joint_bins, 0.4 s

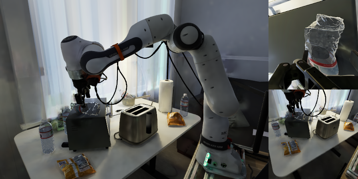R joints 20 21 15 -90 -30 107 16, 608 276 283, 20 -31 -93, -45 81 -37, 76. Camera -53 797 567, 53 -80 -26, -83 -55 0

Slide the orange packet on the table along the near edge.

139 118 138 115 141 135 146 184
